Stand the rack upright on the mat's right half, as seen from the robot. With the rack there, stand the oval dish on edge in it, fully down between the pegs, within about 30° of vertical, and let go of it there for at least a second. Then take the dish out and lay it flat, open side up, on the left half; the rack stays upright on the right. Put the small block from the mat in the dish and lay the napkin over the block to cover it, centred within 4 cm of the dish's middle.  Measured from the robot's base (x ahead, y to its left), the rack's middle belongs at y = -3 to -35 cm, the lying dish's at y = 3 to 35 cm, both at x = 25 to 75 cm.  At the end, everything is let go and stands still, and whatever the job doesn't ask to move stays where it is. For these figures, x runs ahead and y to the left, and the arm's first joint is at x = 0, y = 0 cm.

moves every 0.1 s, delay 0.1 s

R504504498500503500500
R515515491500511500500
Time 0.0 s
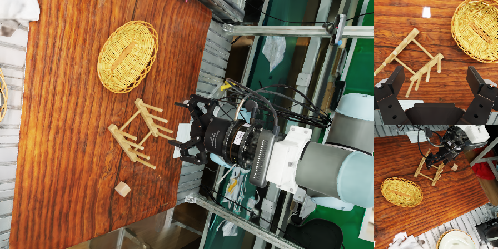C645 R602593192503600499470500405087

R530530483501521501500
R546545474501531502500
R557556467502537502500
R560560466502538502500
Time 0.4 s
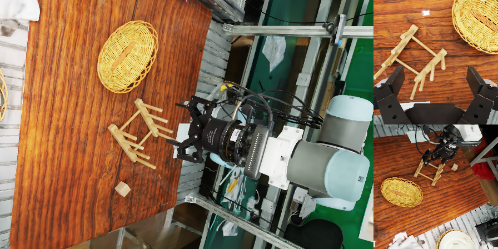C645 R611602186502600499450500414087

R552552470501532502500
R537537479501523501500
R523523487500514501500
R512512493500508500500
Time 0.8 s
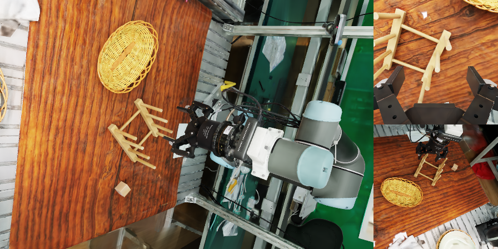C645 R621612180500600500432500427087

R506506497500504500500
R502502499
hold
hold
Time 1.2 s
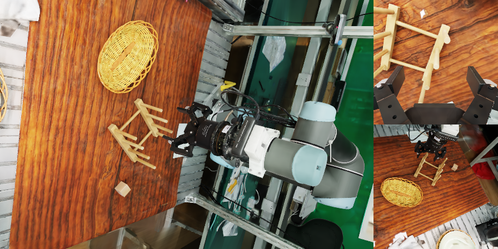C645 R622614180501600500430500428087

hold
hold
R500503500500499500460
R500506500500499500460
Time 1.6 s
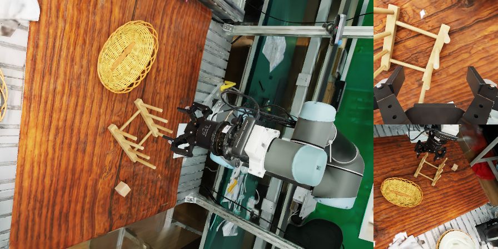C645 R622613180500600500430500429087

R500511500500499500460
R501516500
R501519500500500500470
R501522500500500500484
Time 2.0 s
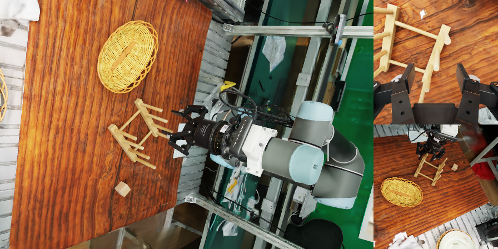C645 R622616180500600500431500428048

R500521500
R500520500
R500516500500500500460
R500512500500500500460
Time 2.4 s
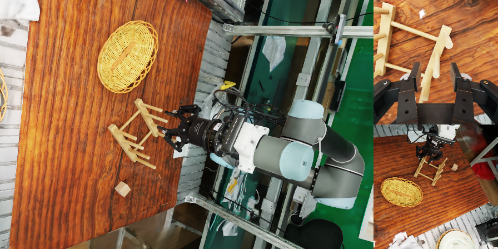C645 R622621180500600500430500428045

R500507500500500500460
R500504500
R500501500500500500466
R500498500500500500480
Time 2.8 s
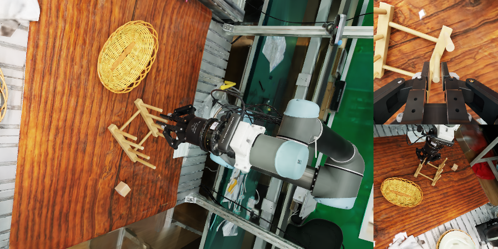C645 R622622180500600500430500428010

R503491502500496500490
R505483505500493500490
R511477511500485500490
R515473517500479500490
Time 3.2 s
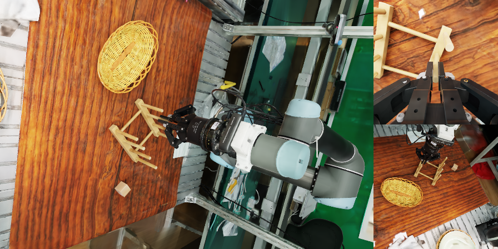C645 R623620181500600500433500426010

R519472521500473500490
R522472524500470500490
R524473525500468500490
R524473526500467500490
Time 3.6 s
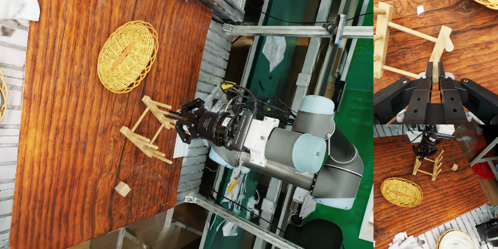C645 R628614186500600500451500413010

R525474526500466500490
R525474527500466500490
R525474527500466500490
R525473527500466500490
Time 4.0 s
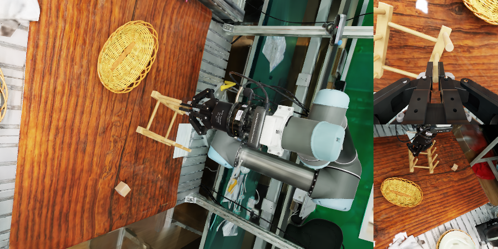C645 R634608192500600500477500403010

R525473527500466500490
R525474526500466500490
R521477523500471500490
R518481519500475500490
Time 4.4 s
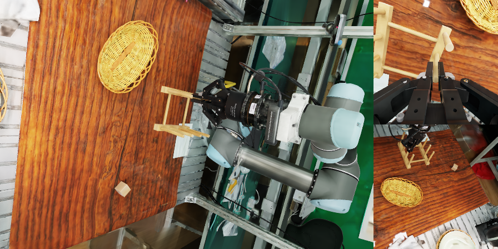C645 R640602198500600500505500400010

R512486513500483500490
R507491508500489500490
R504494504500494500490
R502496502
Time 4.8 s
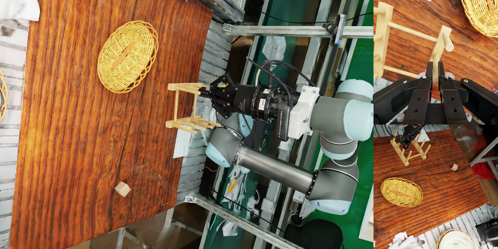C645 R643600201501600500519500402010

R501497501
R500498501
hold
hold
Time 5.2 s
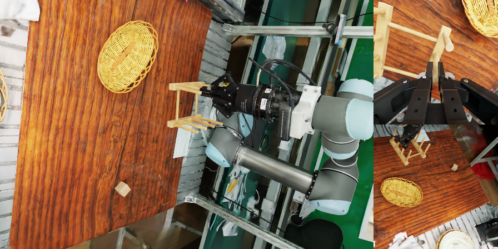C645 R643599201501600500520500402010

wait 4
R502505503500499500490
R508516510500493501490
R515531520500486501490
R524546527500479501490
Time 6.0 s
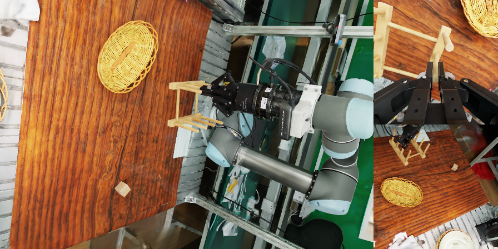C645 R644601203500600500523500403010

R530554531501475501490
R532555530501475501490
R528547524501479500490
R520533516501485500490
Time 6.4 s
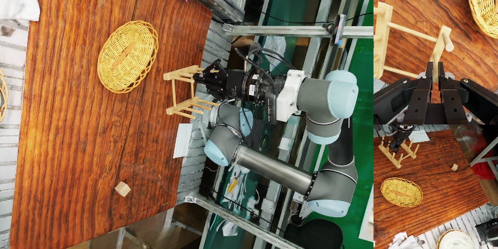C645 R651613210499600501541501409010

R513520509500491500490
R507511504500495500490
R504506501
R502503500
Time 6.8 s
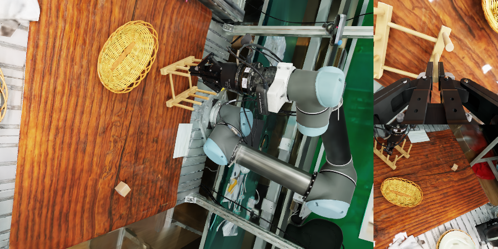C645 R654618212499600501548501412010

hold
hold
hold
hold
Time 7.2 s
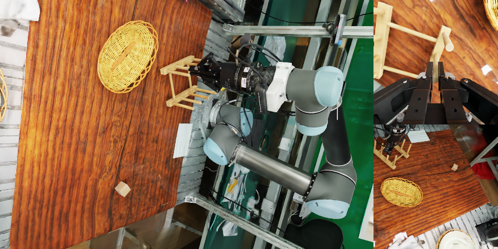C645 R654618212499600501549501413010

hold
R499501500
R499502500
R499506500
R499509500
R499510500
R500510500
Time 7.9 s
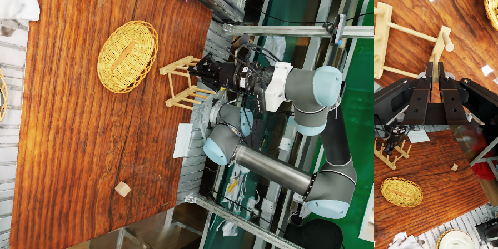C645 R654619212499600501549501413010

R500508500501500500530
R500506500501500500530
R500504500501500500530
R500501500501500500530
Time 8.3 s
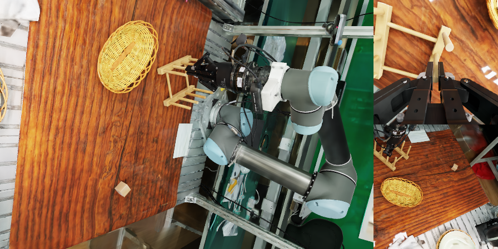C645 R654621212499600501548502413018

R500490500500500500522
R500480500500500500508
R496468498503500502494
R491458498507500504494
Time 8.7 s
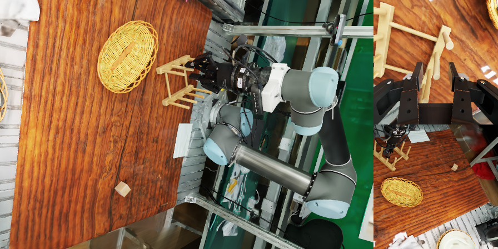C645 R654619212499600502548502413040

R482459496513501507494
R476462494518502509490
R470466493522503512500
R467471492524503513500
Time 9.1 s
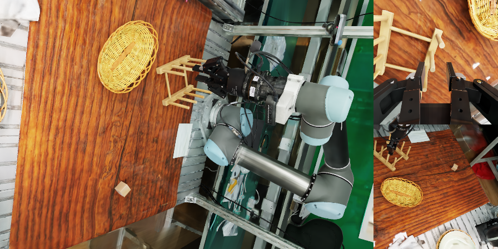C645 R650609211494599513547515413034

R466473492525503514500
R465474491525503514500
R470478492521502512500
R475481493518502510500
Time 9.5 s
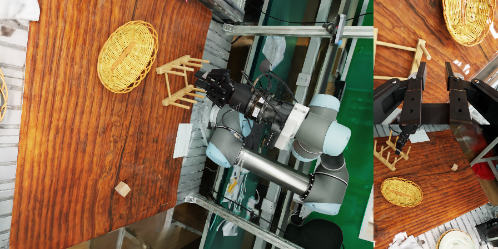C645 R642603209484593534542537418030

R483487495512501507500
R490492497507501505500
R495495499504500503500
R498498500
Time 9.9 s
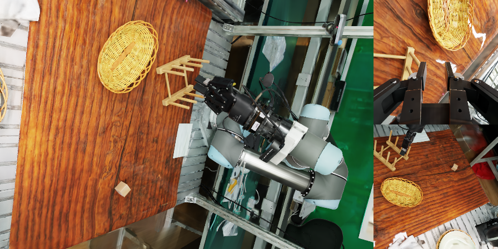C645 R638600208479588543539548421030

hold
hold
hold
hold
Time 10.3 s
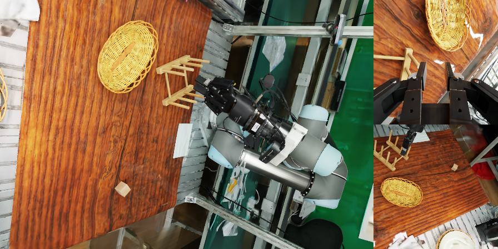C645 R637600208478587544539549422030

hold
R496503500
R487511501502501500500
R474523501504501501500
R461537498506501502500
R451548493508501503500
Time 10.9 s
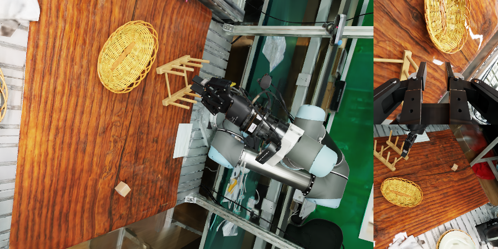C645 R634603209478586546539551423030

R447554487509501505500
R449555481510501506500
R456550478509501506500
R468539480507501505500
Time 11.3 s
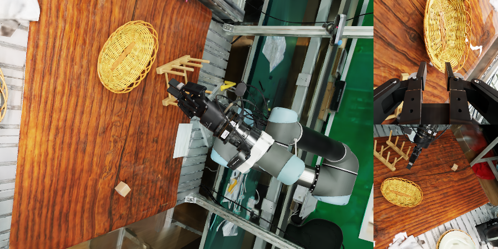C645 R621616206476582552536558427030

R479527485505501504500
R488516491503501502500
R494509495
R497504497
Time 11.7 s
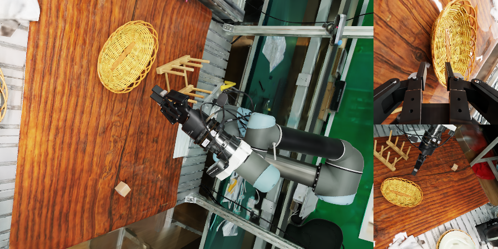C645 R616622203474579556534562429030

R499502499
hold
hold
hold
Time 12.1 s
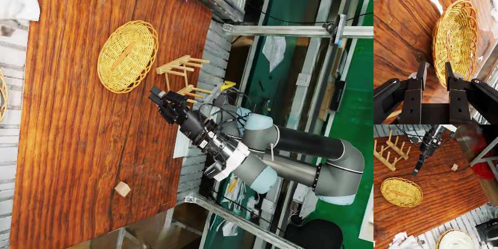C645 R616623203474578556534562429030

hold
R499502501
R499504503
R497509506
R496512509
R495515511
R494517512
R494517512
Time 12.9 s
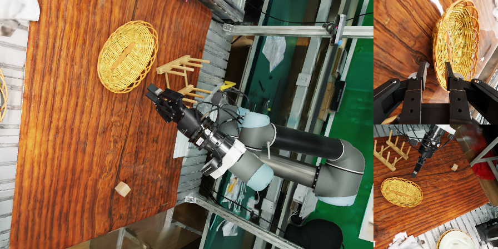C645 R615626205474578556534562429030

R494518513
R494518513
R494518513
R494518513
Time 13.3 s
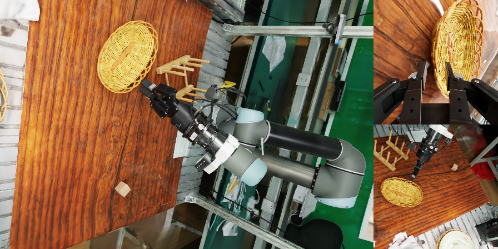C645 R613630208474578556534562429030

R494518513
R494517512
R494515511
R496512508500500500470
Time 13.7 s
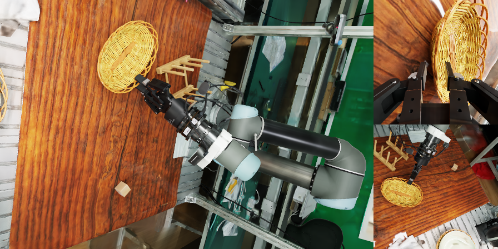C645 R612634211474578556534562429030

R497508506500500500470
R498505504500500500470
R499503502
R499499501500500500481
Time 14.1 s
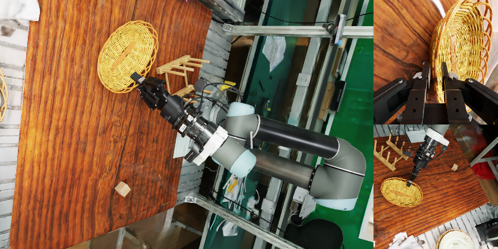C645 R611636212474578556533562429007

R500496501500500500493
R502484500496500499493
R504472499493501498494
R509460498486502495494
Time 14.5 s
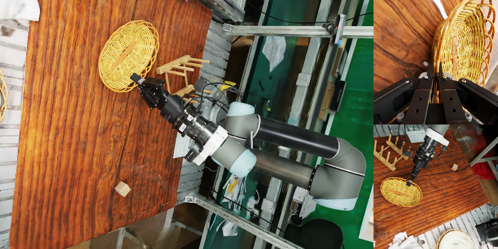C645 R612635212475580555534561428006

R514453496481504492494
R518449495476505490494
R521446494472506489494
R523445493470506488494
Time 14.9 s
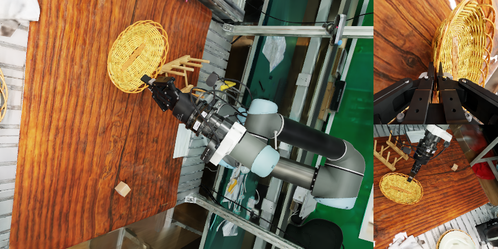C645 R615623211483590539535543417006

R524444492469506488494
R524444492469506488494
R524444492469507487494
R524445492469507487494
